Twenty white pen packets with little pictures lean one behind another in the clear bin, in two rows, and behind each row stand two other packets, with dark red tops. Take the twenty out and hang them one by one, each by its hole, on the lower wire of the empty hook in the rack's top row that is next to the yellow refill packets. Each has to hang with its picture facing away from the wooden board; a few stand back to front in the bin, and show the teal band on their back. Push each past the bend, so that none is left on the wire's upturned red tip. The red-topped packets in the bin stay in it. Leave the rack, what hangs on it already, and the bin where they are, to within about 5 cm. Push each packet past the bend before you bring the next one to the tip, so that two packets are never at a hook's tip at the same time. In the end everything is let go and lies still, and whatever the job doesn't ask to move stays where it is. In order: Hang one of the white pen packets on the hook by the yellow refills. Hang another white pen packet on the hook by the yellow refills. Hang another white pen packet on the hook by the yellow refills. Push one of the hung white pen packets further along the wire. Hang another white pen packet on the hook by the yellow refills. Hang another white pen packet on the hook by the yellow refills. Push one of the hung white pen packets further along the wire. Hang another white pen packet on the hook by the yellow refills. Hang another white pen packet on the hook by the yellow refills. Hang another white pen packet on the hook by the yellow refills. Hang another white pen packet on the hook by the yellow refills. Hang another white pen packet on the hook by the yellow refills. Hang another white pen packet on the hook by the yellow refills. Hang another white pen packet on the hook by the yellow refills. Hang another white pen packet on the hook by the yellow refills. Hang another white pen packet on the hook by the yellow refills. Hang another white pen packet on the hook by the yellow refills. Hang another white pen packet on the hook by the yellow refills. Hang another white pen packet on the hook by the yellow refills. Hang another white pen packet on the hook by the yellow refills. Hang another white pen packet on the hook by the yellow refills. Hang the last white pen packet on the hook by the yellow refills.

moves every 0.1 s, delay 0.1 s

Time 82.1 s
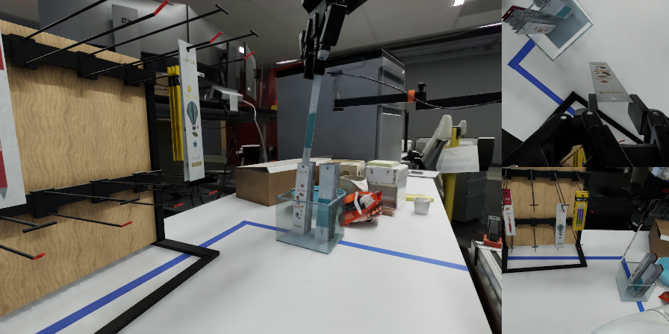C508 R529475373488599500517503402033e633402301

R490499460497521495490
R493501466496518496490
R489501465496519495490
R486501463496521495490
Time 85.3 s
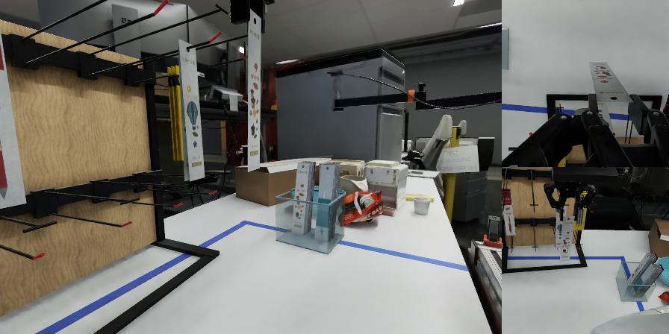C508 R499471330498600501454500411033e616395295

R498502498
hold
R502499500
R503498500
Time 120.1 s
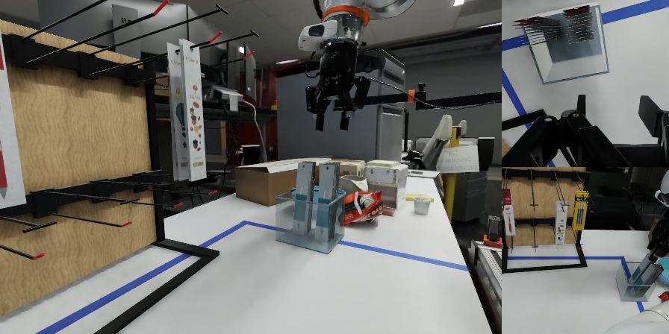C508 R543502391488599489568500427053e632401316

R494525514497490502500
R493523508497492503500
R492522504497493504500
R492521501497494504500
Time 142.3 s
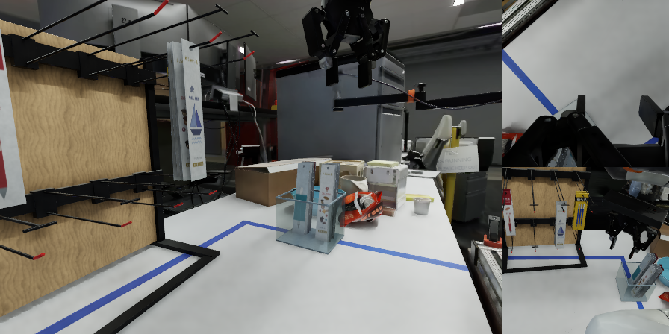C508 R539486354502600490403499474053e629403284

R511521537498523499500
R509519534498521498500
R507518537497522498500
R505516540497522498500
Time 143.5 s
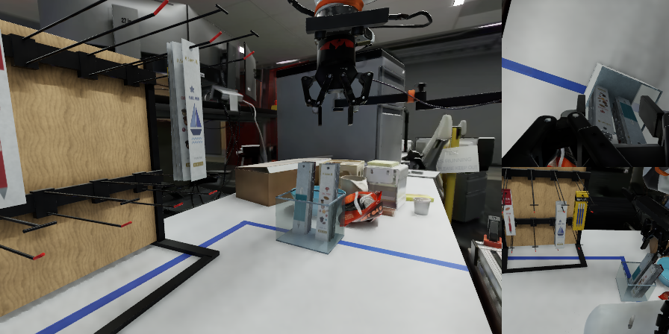C508 R544500387495599486405499530053e607393301

R497527529496523501500
R497528525496521501500
R498527519496518501500
R498524513497515501500
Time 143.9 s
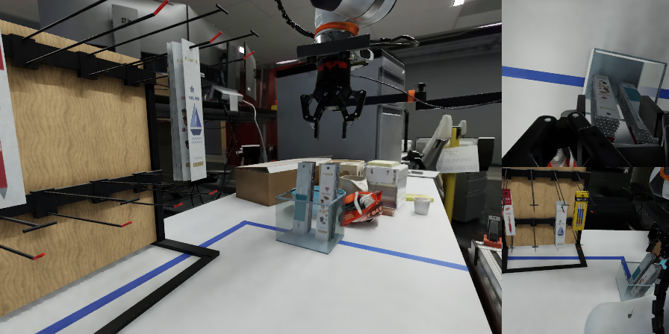C508 R544508396492599485411500546053e600391309

R498520508497512502500
R498516505498510502500
R498512503498509502500
R498510502498508502500
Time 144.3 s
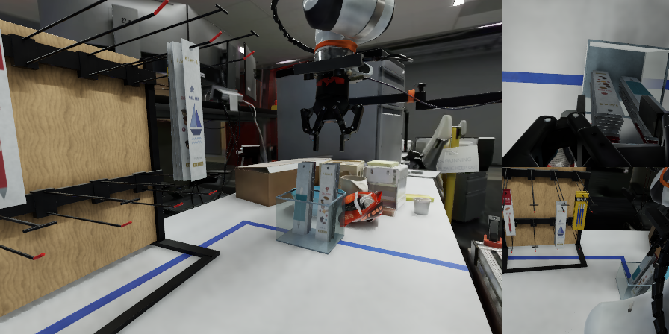C508 R544514399491598485415500552053e596391314

R498509500498508502500
R498509500498508502500
R498509500498508502500
R498507499498507502500
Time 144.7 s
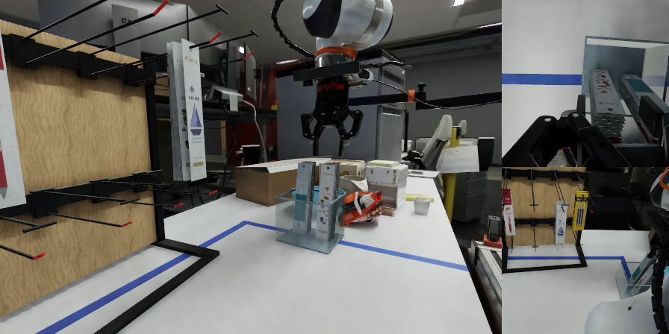C508 R545517400490598485416500555053e594391316

R498505498498506501500
R498502497499505501500
R498500497499505502500
R498499497499505502500
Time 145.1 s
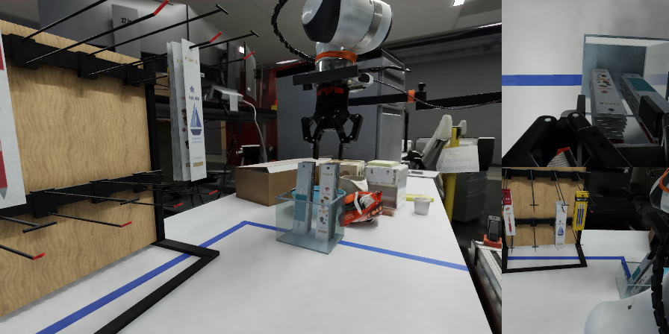C508 R545518400490598484417501556053e594392317

R498499497499505502500
R499500497499504501500
R499500497
R499500497
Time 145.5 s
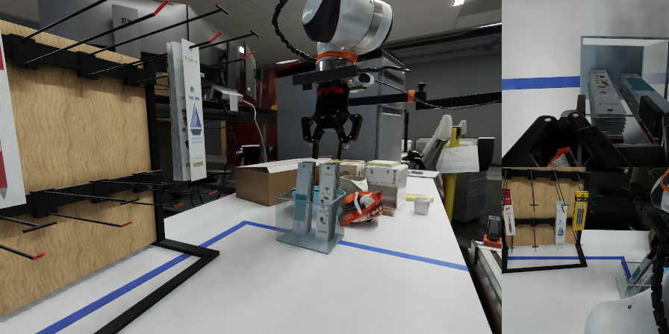C508 R544518400489598484419500559053e594392317

R499500497
R500500497
R500500497
R500500497
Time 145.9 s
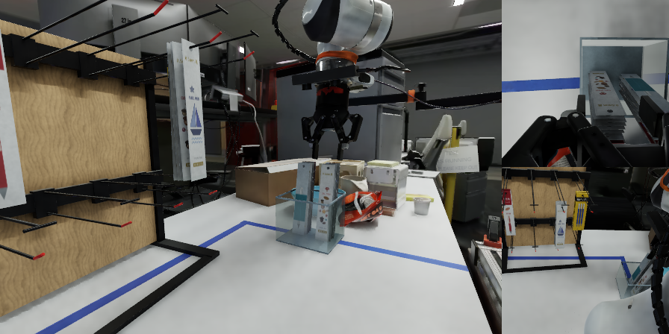C508 R544518400488598484420500560053e594392317

R500499498
hold
hold
hold
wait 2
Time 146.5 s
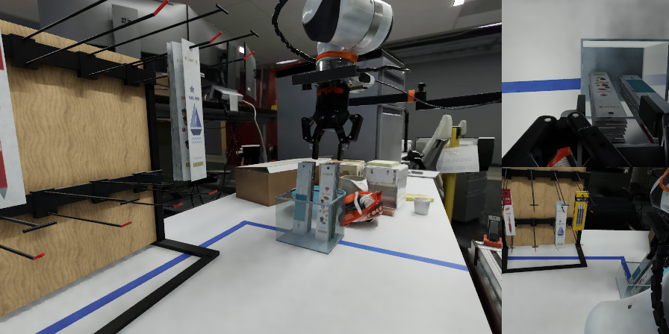C508 R544518399488598484420500560053e594391317

hold
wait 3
R500506501
R499510501
R498513502
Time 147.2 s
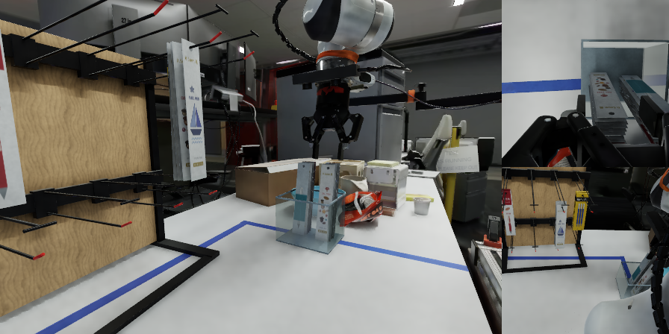C508 R544518399488598484420500560053e594391316

R498512502
R498512504
R498512505
R499513506
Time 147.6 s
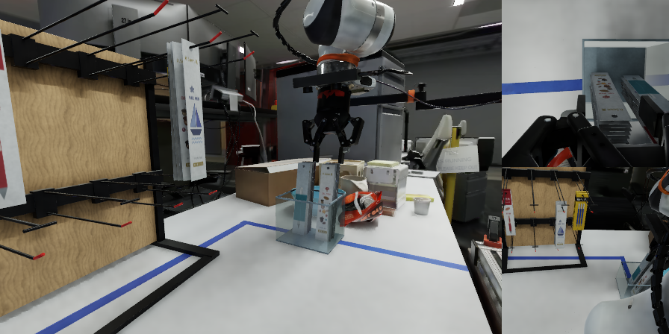C508 R544520399488598484420500560053e593392317

R499514507
R499513507
R499511506
R499508505
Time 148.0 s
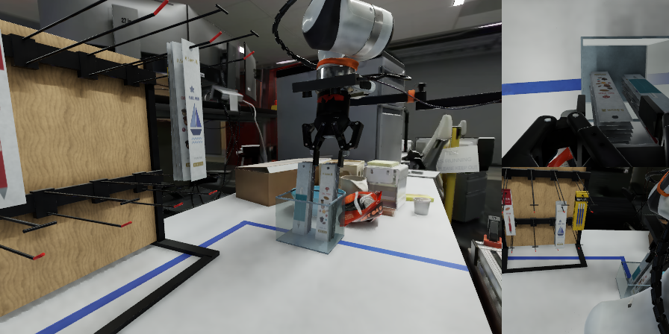C508 R544523399488598484421500561053e592392318

R499506505
R499505505
R499505505
R499504505
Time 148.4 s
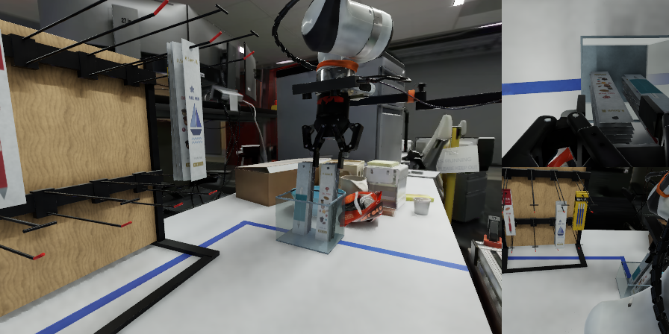C508 R544524400488598484420500560053e592392319

R500503504
R500501504
R499499504
R499498502
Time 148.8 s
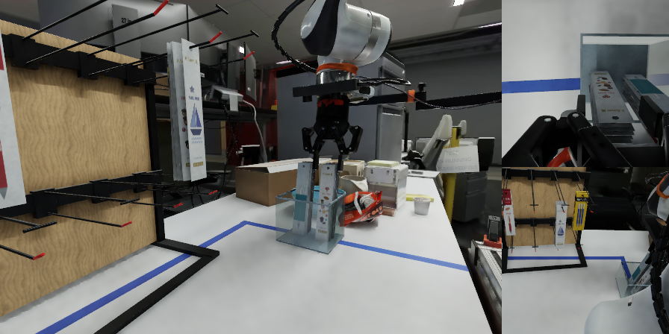C508 R544525400488598484420500560053e591392320

hold
hold
R499499498
R499500498
R500500498
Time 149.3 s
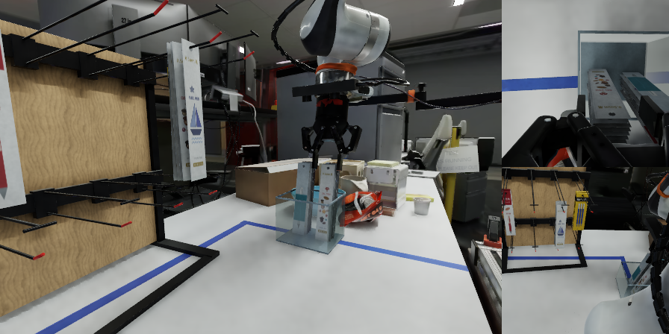C508 R544524401488598484420500559053e590392321

R500499498
hold
hold
hold
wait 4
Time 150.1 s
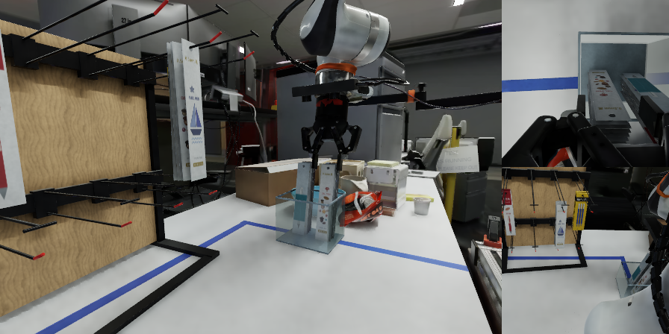C508 R544524401488598484420500559053e590392321

hold
hold
R500500500500500500460
R500500500500500500460
R500500500500500500460
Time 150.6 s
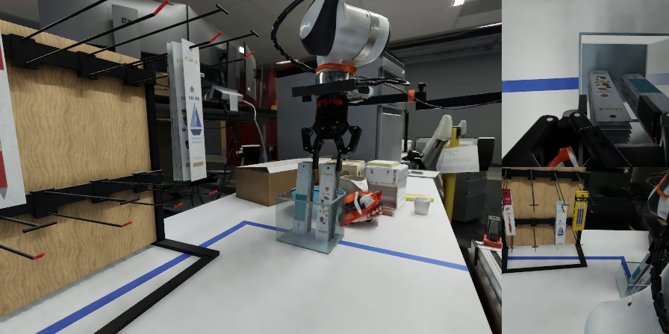C508 R544524401488598484420500559046e590392321

R500500500500500500460
R500500500500500500467
R500500500500500500467
R500500500500500500467
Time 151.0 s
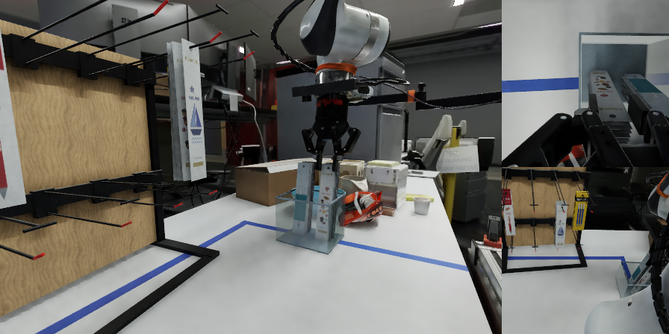C508 R544524401488598484419500559033e591392320

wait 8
R500494499
R500488499
R500474499
R500462499
R502446501
R505435502
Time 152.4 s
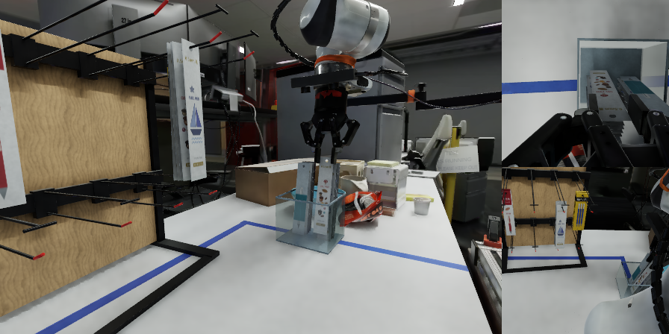C508 R543518400487598482419500559033e593392318

R507429501502499498490
R508429499502497498490
R508440494503490497490
R506452489504483497490
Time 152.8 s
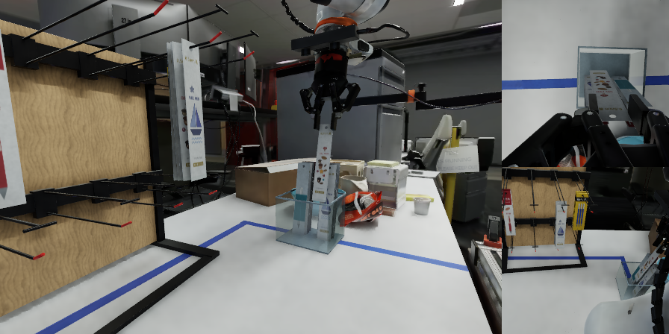C508 R543495400487597482417499556033e600391309

R502465481505477496490
R499473475505474496490
R497479470506472496490
R497483468506472497490
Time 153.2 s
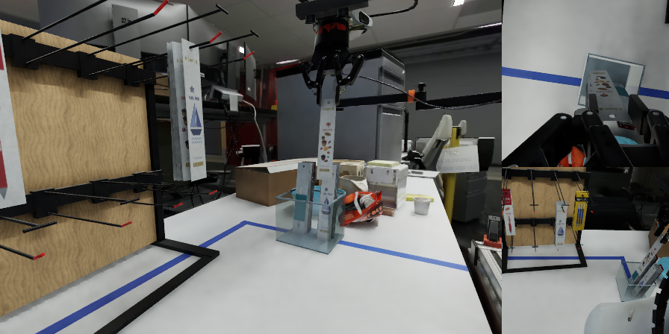C508 R542484393492598482407499536033e605392303

R497487465506472498490
R497490463506472498490
R497493462506472498490
R495494462507471498490
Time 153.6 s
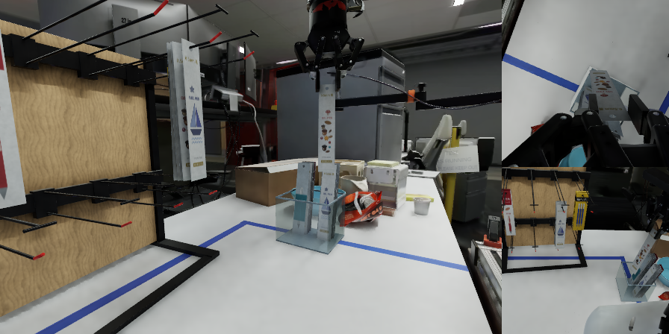C508 R539480384497598483401499514033e610393298

R493495463507471499490
R492495464507472499490
R491496466507472500490
R489496467507472500490
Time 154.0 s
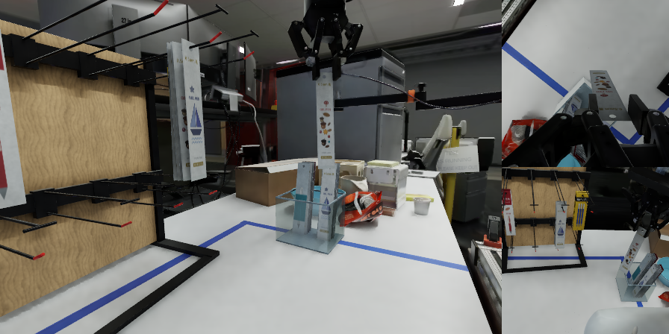C508 R534476370501599486402498483033e616396294

R488497468507472500490
R486497469507472500490
R484498470507471500490
R483498471507471500490
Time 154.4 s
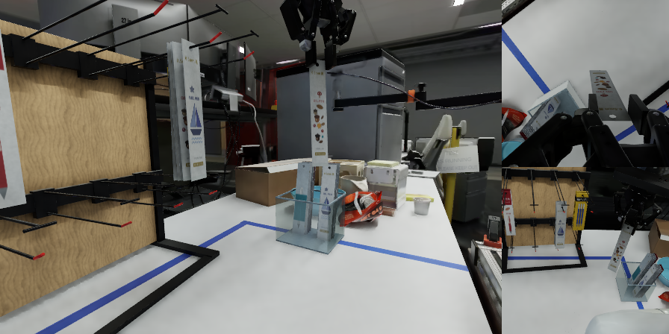C508 R528473359502599490410497457033e621397293

R482499472507472501490
R481499473507472501490
R480499474507472502490
R479499474506472502490
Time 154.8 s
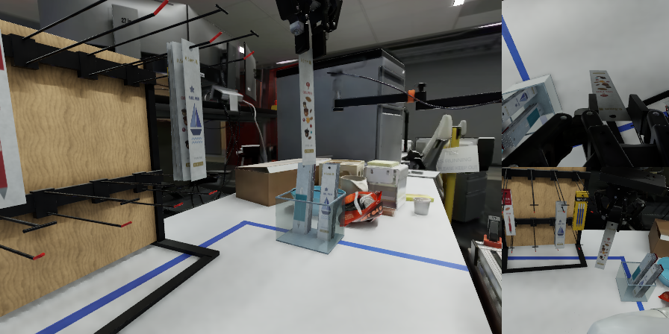C508 R521472349502600493425497434033e624398294

R477500474506472503490
R475500474506472503490
R471500472505478504490
R468500472505484504490
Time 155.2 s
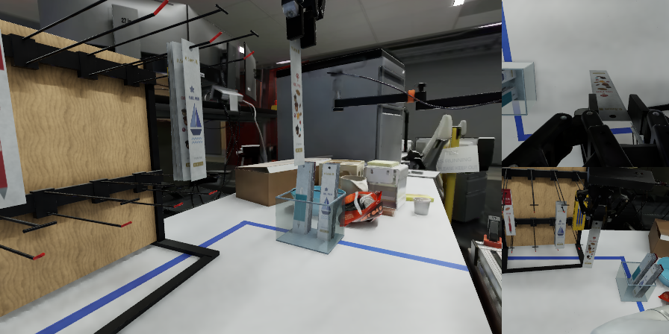C508 R516471339503600496445498417033e625398296

R468501474504489503490
R474501484503493503490
R472503491502496502490
R471504496502498502490
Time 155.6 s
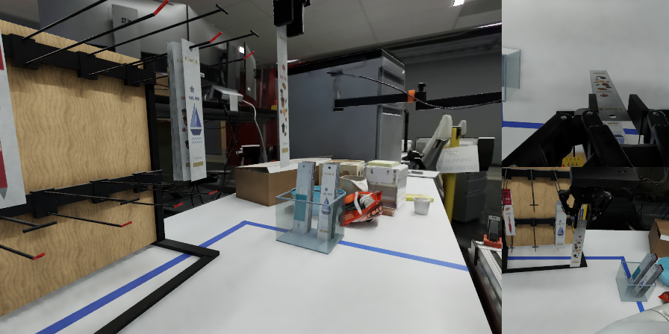C508 R511470332501600499453499412033e624398298

R469504496
R469505496
R471504497
R474504498
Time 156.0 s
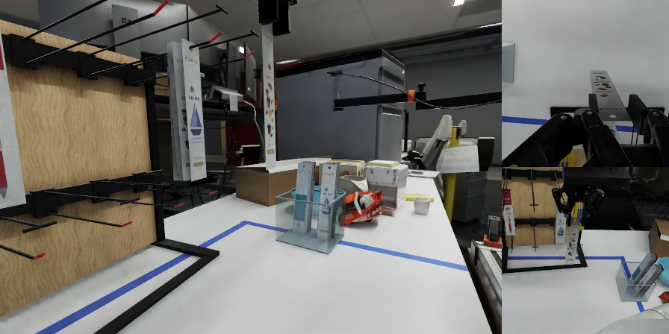C508 R506471330501600499454500411033e621396299

R476504498
R477503498
R477503497
R479503498
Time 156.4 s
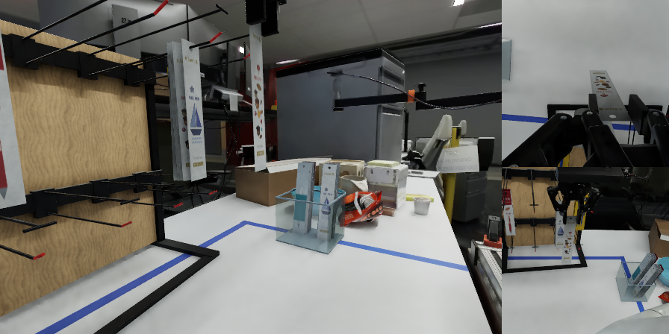C508 R503471329502600499454500411033e618395299

R481504499
R484504500
R485504500
R486503500
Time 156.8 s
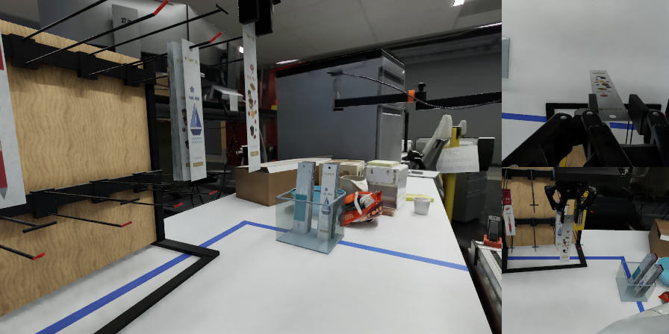C508 R502471329502600499454500411033e616395300

R487503500
R489503500
R493502501
R497501502
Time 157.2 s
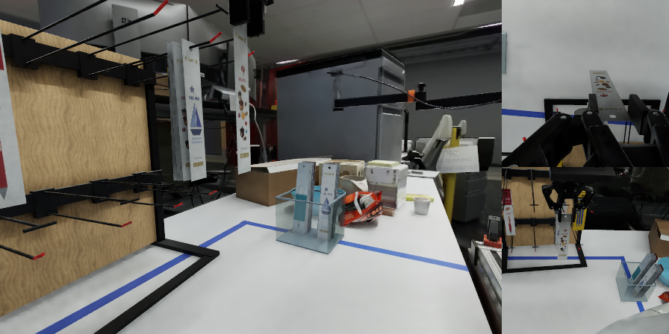C508 R499471329500600500454500411033e615394300

R499500503
R501499503
R501499502
R502500501
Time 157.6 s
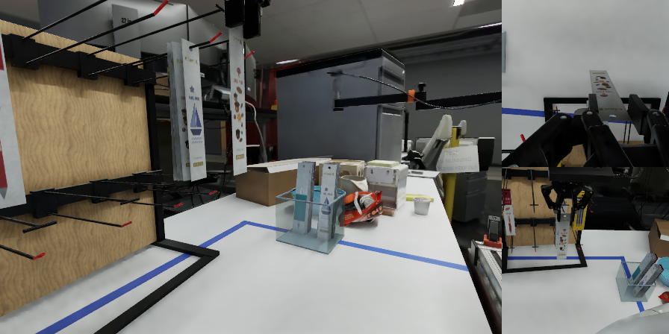C508 R498472329500600500453500412033e614394300

hold
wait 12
R499500502
R495500503
R492500505
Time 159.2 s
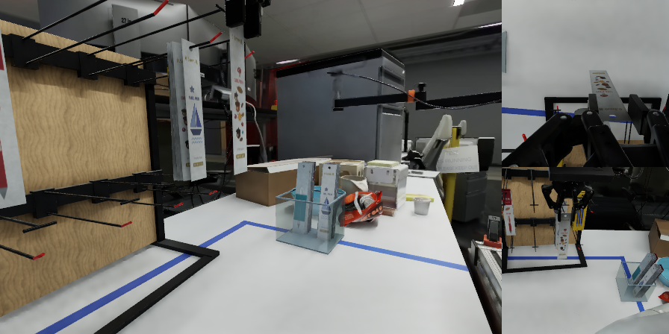C508 R498471329500600500453500412033e615394300

R489500506
R489500505
R486500506
R483500506
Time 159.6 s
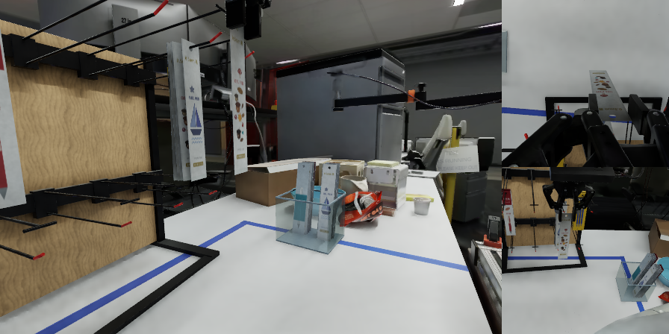C508 R498472330500600500453500412033e614394300

R483499506
R482499507
R482499508
R483499507
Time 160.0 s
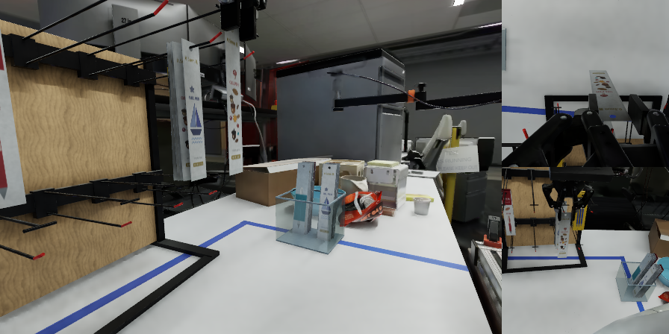C508 R496472330500600500453500412033e613394300

R485499506
R487499505
R488499505
R489498505
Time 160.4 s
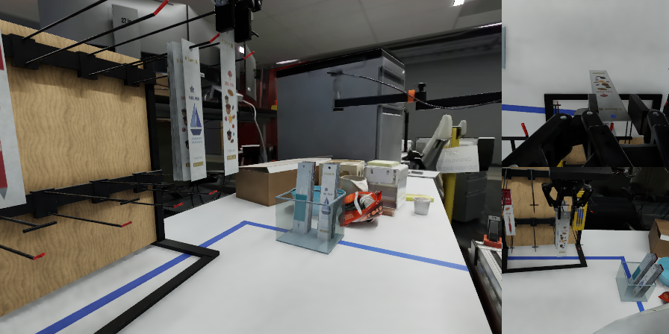C508 R495472331500600500453500412033e610393301

R491499504
R494500504
R497500503
R499499502
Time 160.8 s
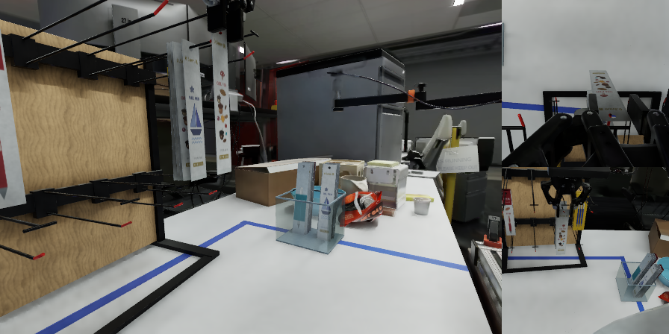C508 R492472332500600500453500412033e609393301

R500499502
R501498501
R501498501
R501498501
R495502504
R490507507
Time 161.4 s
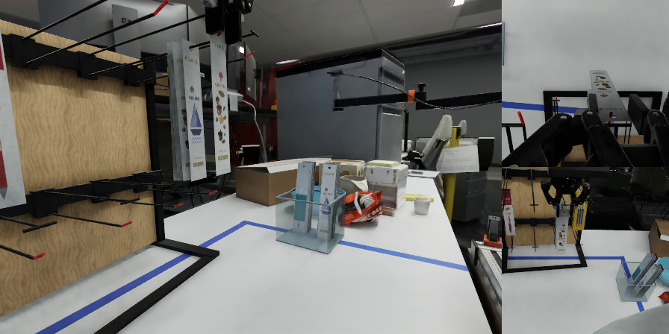C508 R492472332500600500453500411033e607392302

R480507511
R473506513
R470504513
R468502514
